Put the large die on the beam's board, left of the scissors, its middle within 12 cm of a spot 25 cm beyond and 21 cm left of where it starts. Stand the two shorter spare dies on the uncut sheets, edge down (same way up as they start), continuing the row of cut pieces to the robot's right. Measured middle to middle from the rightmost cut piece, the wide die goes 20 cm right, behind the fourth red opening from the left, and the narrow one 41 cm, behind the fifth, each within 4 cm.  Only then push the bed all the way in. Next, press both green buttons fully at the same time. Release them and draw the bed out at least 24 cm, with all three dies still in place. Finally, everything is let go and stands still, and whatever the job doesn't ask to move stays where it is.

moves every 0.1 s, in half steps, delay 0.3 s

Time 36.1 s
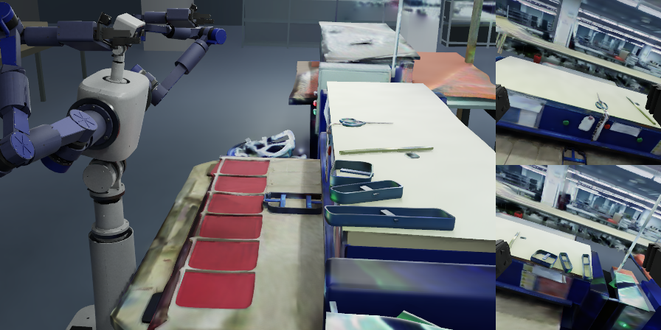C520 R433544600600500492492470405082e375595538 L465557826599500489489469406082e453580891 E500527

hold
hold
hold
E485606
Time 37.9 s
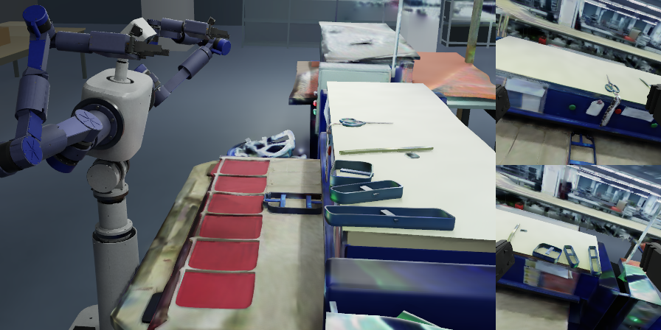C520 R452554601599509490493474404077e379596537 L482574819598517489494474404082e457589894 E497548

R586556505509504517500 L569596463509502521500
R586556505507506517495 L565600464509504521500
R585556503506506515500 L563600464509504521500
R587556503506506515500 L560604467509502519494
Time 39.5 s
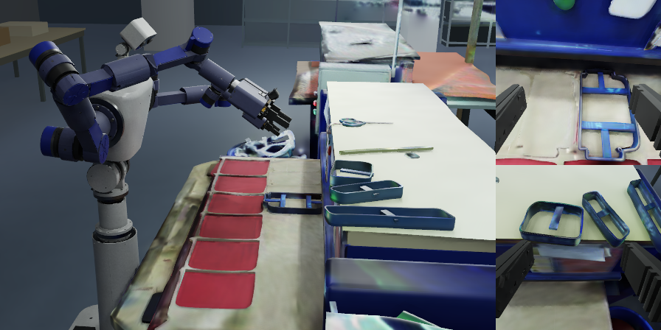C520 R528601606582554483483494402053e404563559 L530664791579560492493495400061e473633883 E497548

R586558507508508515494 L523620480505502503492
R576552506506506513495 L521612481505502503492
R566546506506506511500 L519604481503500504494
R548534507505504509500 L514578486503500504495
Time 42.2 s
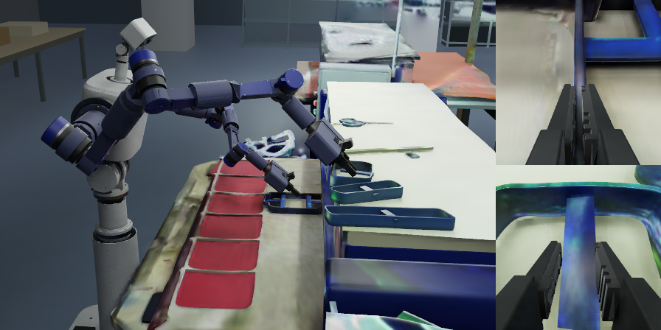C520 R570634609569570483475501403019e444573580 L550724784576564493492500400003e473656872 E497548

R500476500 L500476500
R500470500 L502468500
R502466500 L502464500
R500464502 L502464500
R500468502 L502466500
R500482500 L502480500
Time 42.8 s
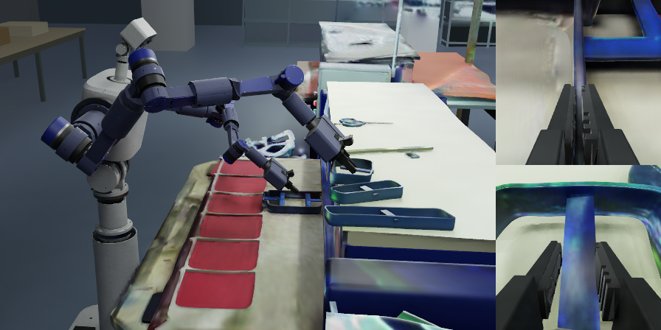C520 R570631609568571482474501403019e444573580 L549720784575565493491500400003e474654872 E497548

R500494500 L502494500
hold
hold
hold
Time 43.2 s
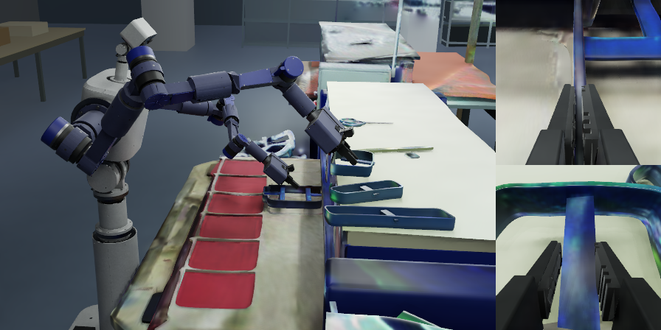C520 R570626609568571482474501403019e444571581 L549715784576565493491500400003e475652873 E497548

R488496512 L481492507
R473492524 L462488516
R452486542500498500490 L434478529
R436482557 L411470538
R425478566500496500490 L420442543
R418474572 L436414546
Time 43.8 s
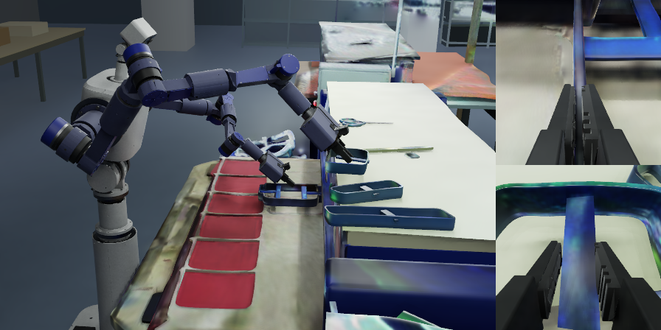C520 R565626613568571482474500403019e441569581 L543713786576565493491500400003e473652876 E497548

R416474574 L472390541
R416476574498496498490 L497380535
R421492579 L507372531500500498497
R428506584500496500490 L509372529
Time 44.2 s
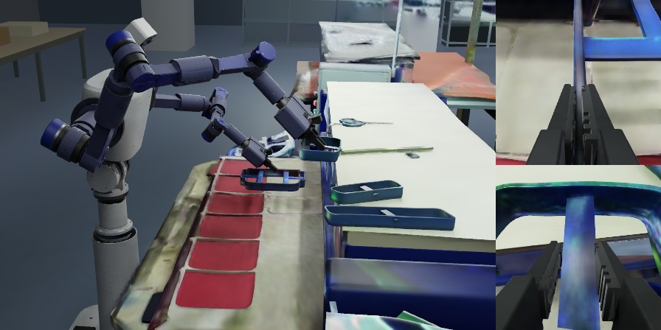C520 R549622628568571484476501403019e435560582 L527699795575566493491500400003e467647887 E497548

R444532586 L509372531
R461554585500496500490e507466570 L507372531
R480574578e519476580 L507372531500502498497
R494584568498496498490 L507372529
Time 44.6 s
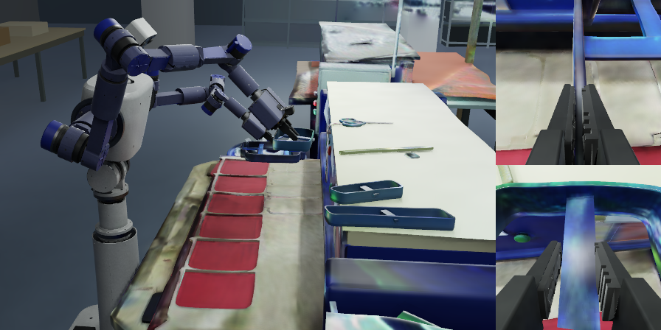C520 R533622645569571485478501402019e431553589 L528672802575566493490500400003e465634893 E497548

R502592564 L507372531
R504596564 L509372531
R504594564498496500490e544518588 L531380532
R504594564e541522591 L552388532
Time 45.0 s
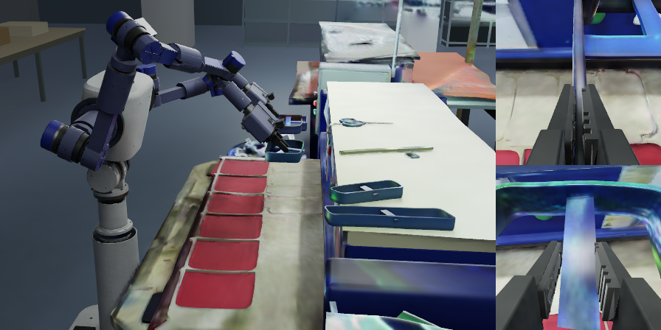C520 R529638662570571487480501402019e437550605 L530646808575566492489501401003e463621897 E497548

R506594562498496500490 L582424530
R506596562 L607456526498502500497
R504596564 L618486520
R504596564498496500490 L622504515
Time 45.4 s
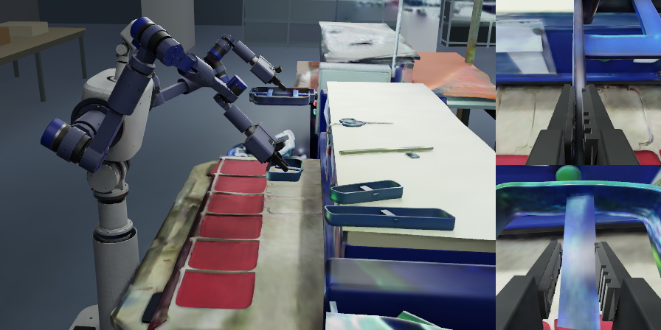C520 R530658676570571488482501402019e448555623 L539622816575565493490501401004e462612897 E497548

R504596562e531558582 L622512515
R506596562500496500490e527564581 L622512514
R506596562 L621512512
R506594562 L622512514
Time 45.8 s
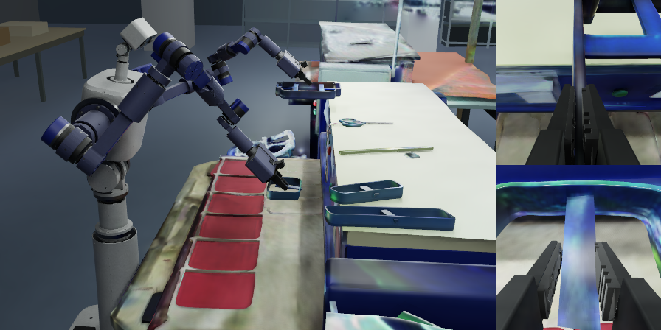C520 R531680691569571490485501401019e458568639 L565620822575565492489500401004e467611891 E497548

R512594563498498500490 L622510514
R518592564500496500490e528608538 L621510510500502498497
R533580554e527610518 L604518504
R545572546 L585526499
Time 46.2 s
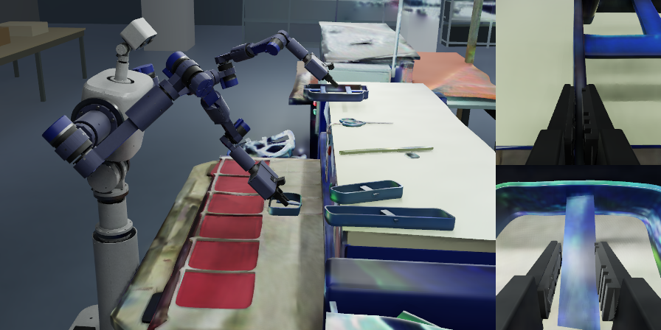C520 R534700705570571491486501401019e464585655 L593623826575565492489500401004e475610881 E497548

R534558525 L562530493
R515550506e511562494 L543532491
R508534499e510546484 L521526493
R502520498 L505518495
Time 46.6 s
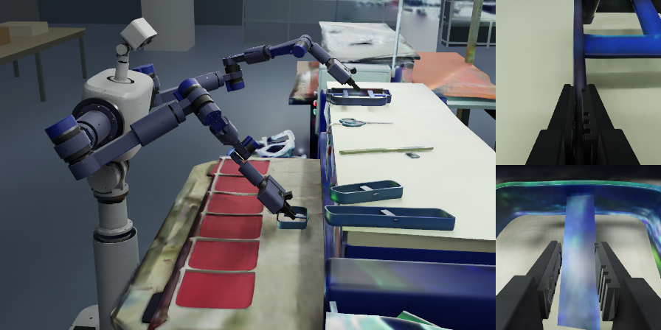C520 R541718715570571492487501401019e468605661 L614628828576565492489501401003e483610867 E497548

R500508500 L502508498
hold
hold
hold
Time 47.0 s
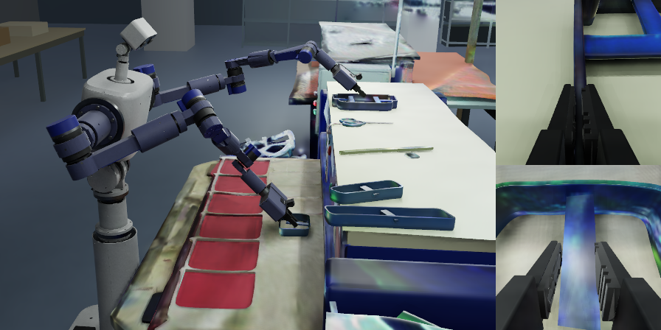C520 R543723715570571492488500401019e469614660 L618633826576565491489500401003e485612862 E497548

hold
R500500500500498500521 L500498500500502500525
R500500500500498500521 L500500500500502500525
R500500500500500500514 L498500500500500500515
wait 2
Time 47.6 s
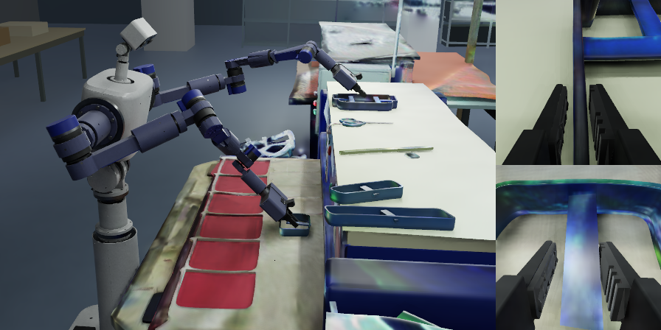C520 R543724716570571492488501401032e469614660 L618633826576564491488500401020e485612862 E497548

hold
R494484501 L490478502
R486472502 L480460503
R480454501 L462442504
R476442500e502460475 L446432502
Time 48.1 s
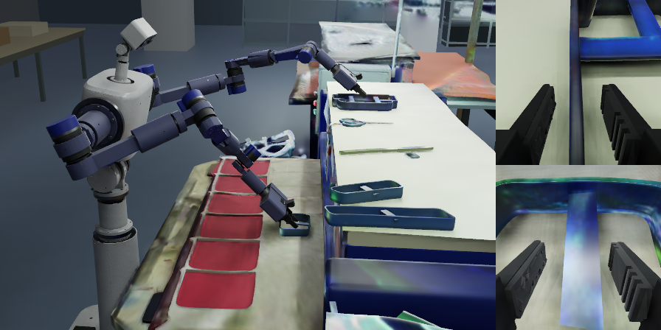C520 R542724716570571492488500401039e469613660 L618632825576564490488500401027e485611863 E497548

R481432481e503448457 L409450500499500496500
R486428460500496500500 L378474497499500492500
R495424442500494500506 L369486503501500492500
R499426429500494500506 L366488501501500492500
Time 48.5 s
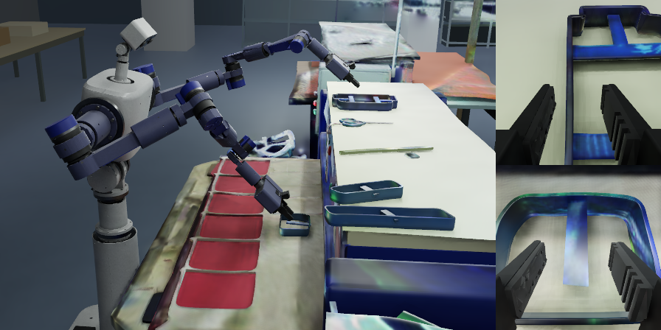C520 R537714715570571492488501401039e469605656 L607621824576564490487499401027e481608870 E497548

R500426425500494498506 L370506498506504489500
R500426425500494498500e473416433 L372526498512508488500
R499426427500494500505e465416435 L389560499522514484510
R499426427500496500500 L405586501531520479510
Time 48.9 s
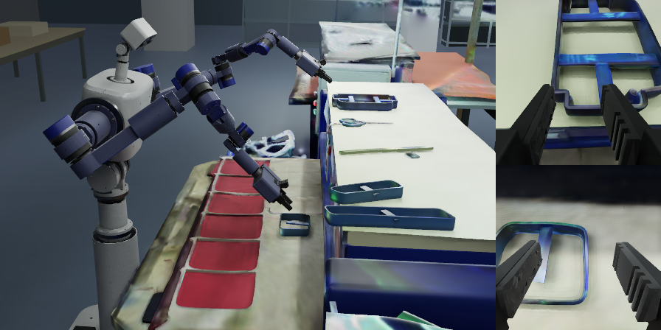C520 R536699701570571495492500400045e468589642 L579617823580559489487500401027e468613890 E497548

R500428425502496500505 L417606501535522478511
R500428425502494500500 L427614501539522478508
R500426425500494498505 L429618499541520477510
R498426425500496498500e446448423 L427618499541520477508
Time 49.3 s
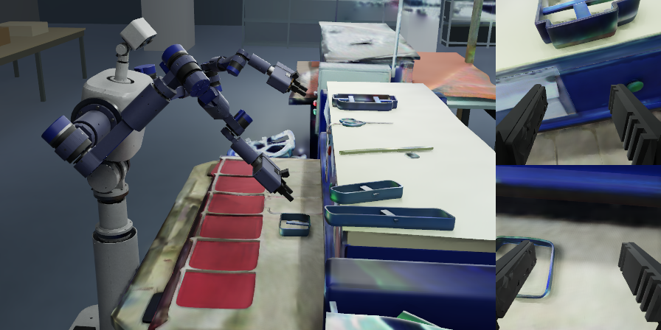C520 R535683686570571498497500400052e461574626 L556631822587549489476522405039e454623903 E497548

R499428427502496500500 L425618500541518479510
R499428427502494500500 L425618500541516479507
R499428425502496500507 L415610499539514480509
R499428425502496500507 L405604501540512482506
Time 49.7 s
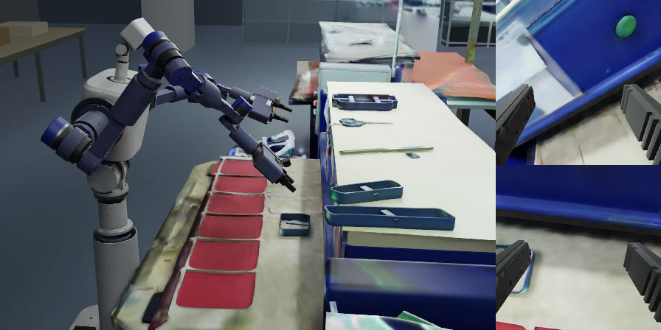C520 R535670672571571501502500400058e453564610 L542653822592537488469551420052e442634911 E497548

R499428427502496500506 L397592502536508482506
R499428425502496500500 L389582503530508485500
R499428425502496500500 L379570505526506488500
R499428427502496500500 L376560509524504488500
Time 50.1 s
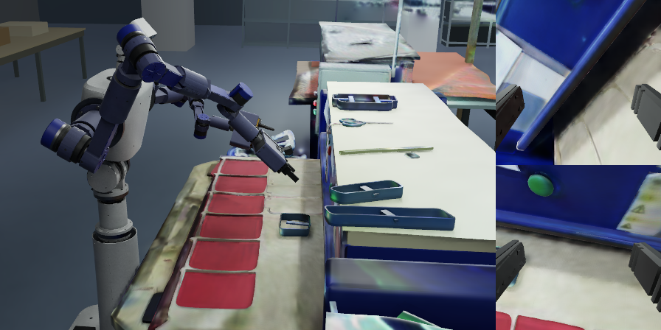C520 R535653654570571505507500400066e438558590 L521678822597523488474580446066e430644913 E497548

R497428428502496500507 L372550508519504491500
R497428426502496500507e446534425 L370542508517504491500
R502432423502496500505e453540430 L370540508517502491500
R506436422504496499500 L368540508517502493500e458548490
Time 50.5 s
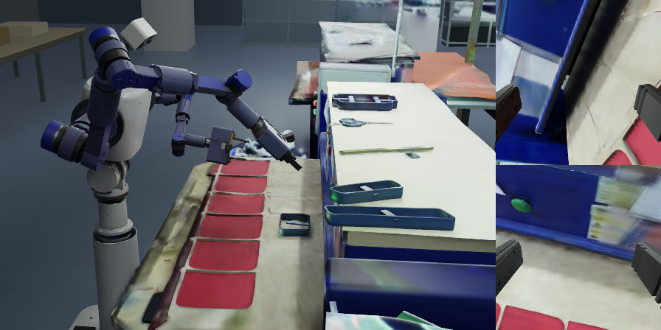C520 R534639640570571508512499401068e426558576 L499691823598516488481591462068e424650914 E497548

R514444419504494499500 L368540508515502494500e455550487
R523456413502494500500 L368540511515502494500
R533470412502494500500 L368538509517502491500
R541482411502494500500 L367538507517502491500
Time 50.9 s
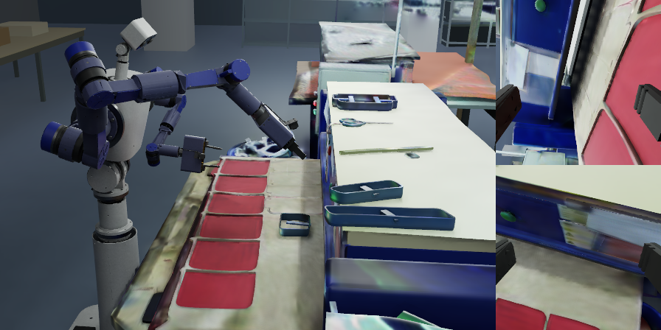C520 R535623621570571511516500401077e415567561 L467700826599510488488597477068e415661912 E497548

R549498413502496500500 L369538506515502492500
R554508419502496500500 L372540508515500492500
R556514420500496502500 L396564506513500494500
R558516420500496502500 L419588503510500496500e443548458
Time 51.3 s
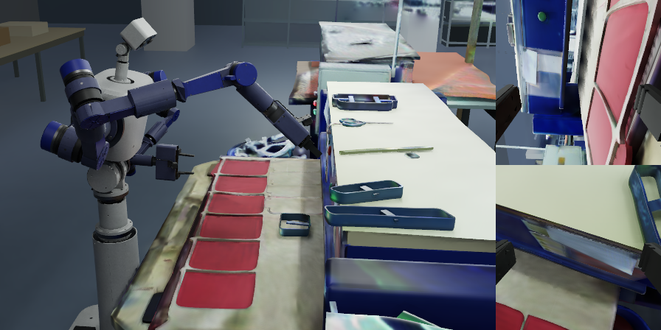C520 R543616601570570515522499402077e414576554 L439709828599504488495599491068e407673906 E497548

R552514429502496500500 L460598500e452536465
R543512440502496500500 L488602500
R532510457 L502578498
R524508470 L506554497
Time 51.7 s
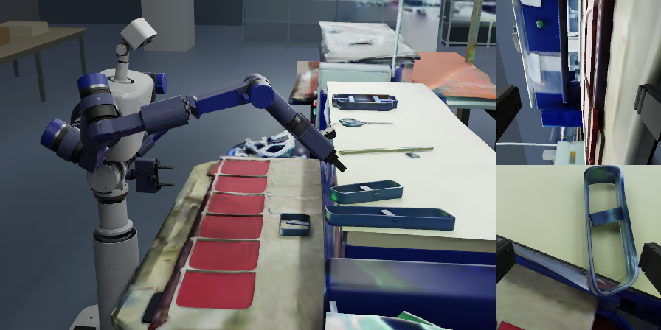C520 R554619584569570517524499403077e420583553 L420722829599500487499600499068e398684898 E497548

R512504488 L504526499e481502495
Le483494505
hold
hold
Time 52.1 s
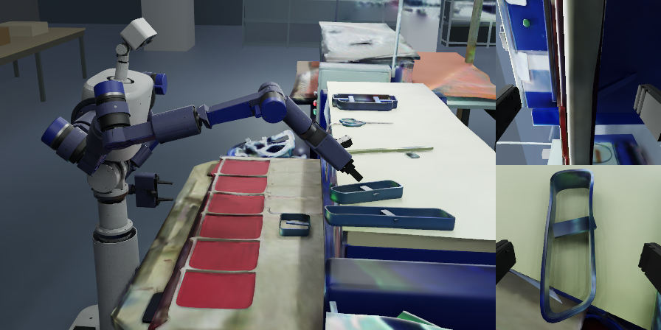C520 R562621574569570519526500403077e427588555 L419739829599501488499600500068e394691891 E497548

hold
R509514509500498500500
R521530517
R525540520500496502500
R527542520
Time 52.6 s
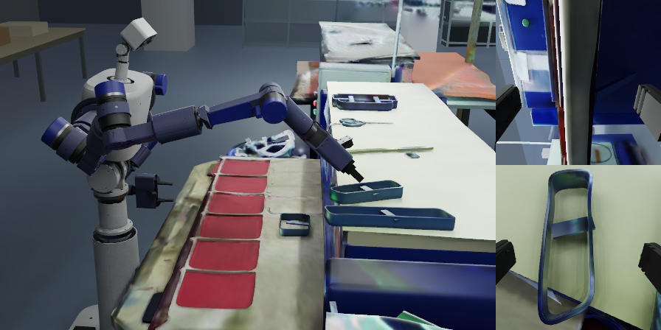C520 R562621574569570519526500403077e427588555 L419740829599501488499600500068e392690892 E497548

R522536513
R517528507
R513524506
R513522504
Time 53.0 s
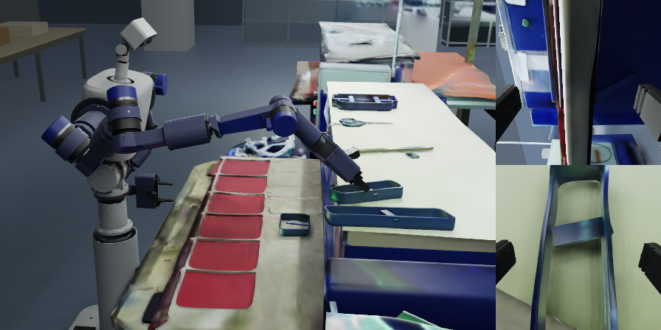C520 R568630578568571520528500404077e433592557 L419740829599501488499600499068e392690892 E497548

R509512503500500500460
R500502502500500500460
R500498500500500498460
R500498500500500498460
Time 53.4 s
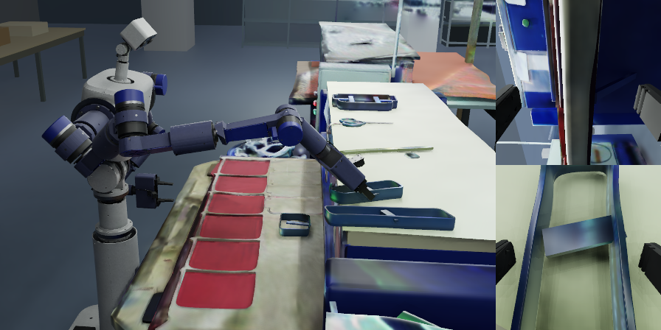C520 R570635579568571520528500404077e435594558 L419740829599501488499600499068e392690892 E497548

R500498500500500500460
R500498500500500500460
R500488500
R500474498
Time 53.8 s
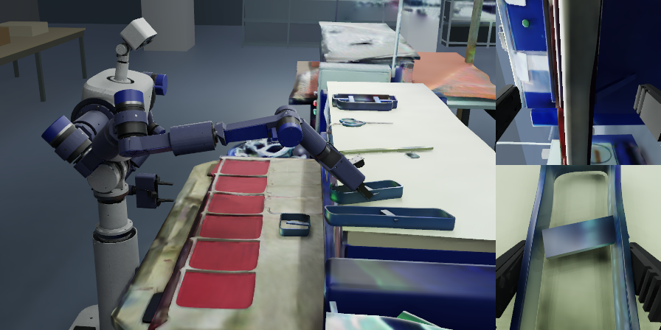C520 R571635579568570520528500404054e435594558 L419740829599501488499600499068e393690892 E497548

R500468500
R500462502
R500464502
R500468502
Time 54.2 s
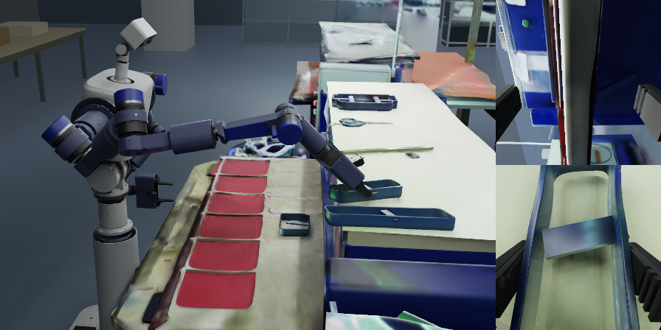C520 R570633578567571520528500404054e435593559 L419740829599501488499600499068e393690892 E497548

R500482502
R500494502
hold
hold
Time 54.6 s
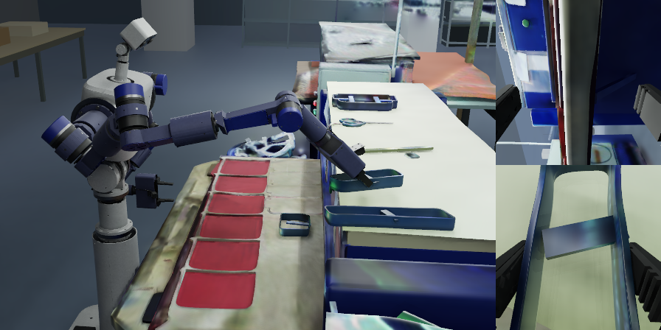C520 R570627578567571520528500404054e435590560 L419740829599501488499600499068e393690892 E497548

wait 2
R483494511
R465492522500502500490
R439484538500506500490
R417480550500506500490
R404476557498506498490
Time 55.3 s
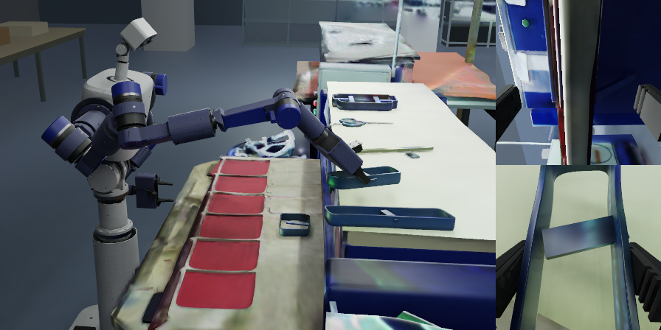C520 R569626580567571520529500404054e434589560 L419740829599501488499600499068e393690892 E497548

R398476560498506498490
R396474561500506498490
R396474561500508498490
R399482564498506498490
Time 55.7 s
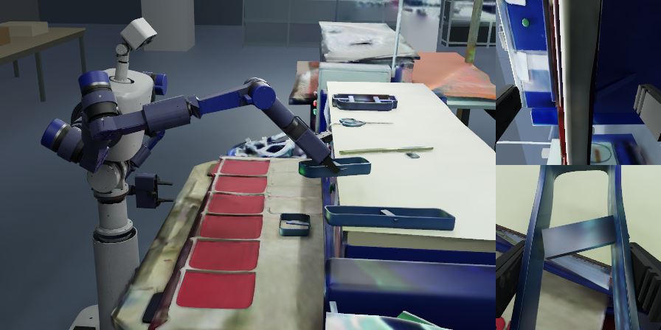C520 R550623593568572517523501403054e419581553 L419740829599501488499600499068e392690892 E497548

R401490568498506498490
R414522572500508498490
R428550574498508498490e488474512
R458580567498508500490
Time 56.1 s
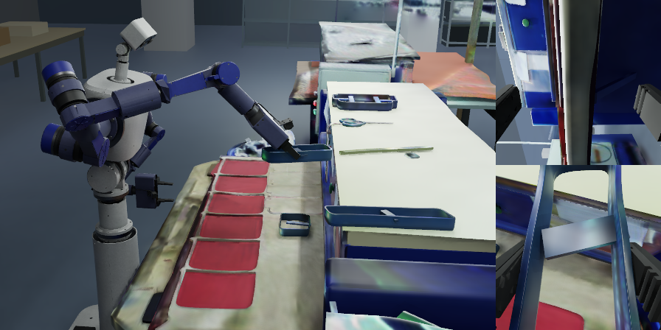C520 R527619608569571513517501401054e406575551 L419740829599501488499600499068e392690892 E497548

R483598561498508498490
R495610556496506501490
R502612552498504500490
R504614552498506500490
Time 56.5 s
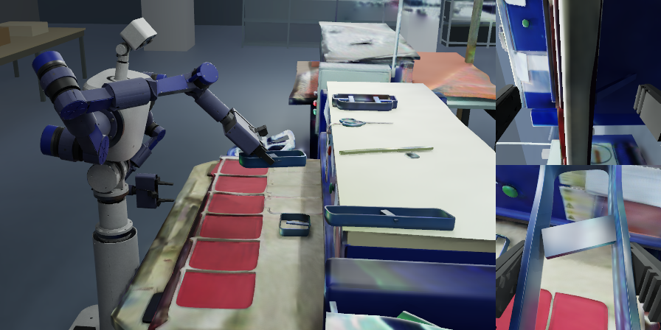C520 R514632623571570508509502400054e404569555 L419740828599501488499600499068e393690892 E497548

R504616552496506501490
R502616552496504501490e614538553
R502616552498504500490e612556553
R502616552500506500490
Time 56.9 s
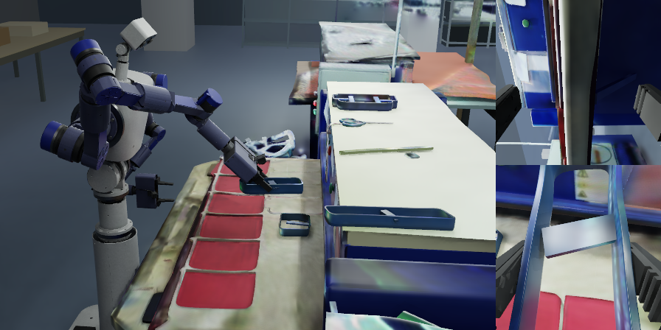C520 R515656634571570503502502400054e422566566 L419740828599501488499600499068e393690892 E497548

R503616554498506500490
R503616554498506502490
R502616552498504502490
R520610551498506500490
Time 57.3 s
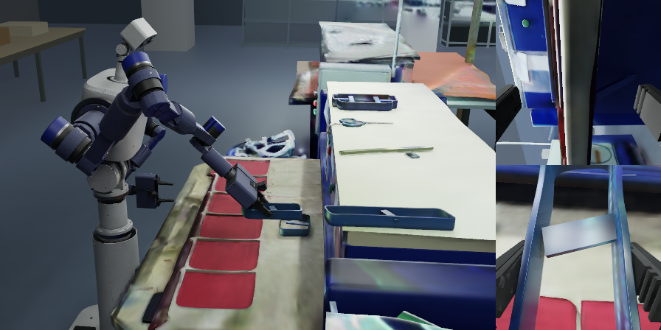C520 R516681645571570499497501400054e446577579 L419740829599501488499600499068e393690892 E497548

R539606553500508500490e562580587
R562584547500506500490e545562578
R581562540498504500490
R560554521
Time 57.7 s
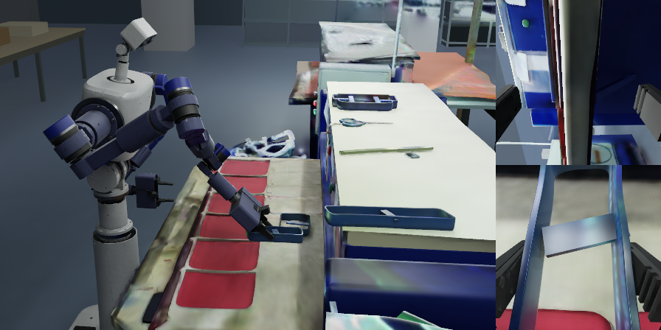C520 R518703655570571495492501400054e462594593 L419740829599501488499600499068e393690892 E497548

R532554507
R512540502
R502524500
R500510500e502500514
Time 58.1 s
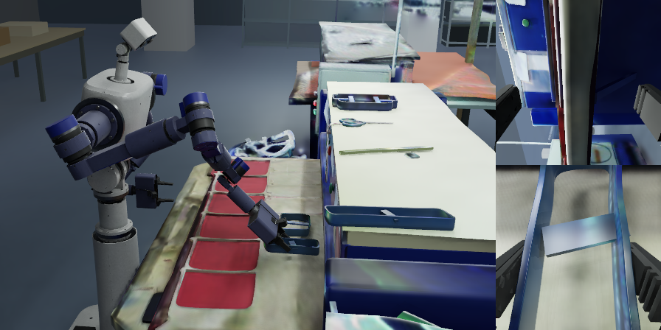C520 R533719664570571493488501401054e470607607 L419740829599501488499600499068e392690892 E497548

Re502492512
hold
hold
hold
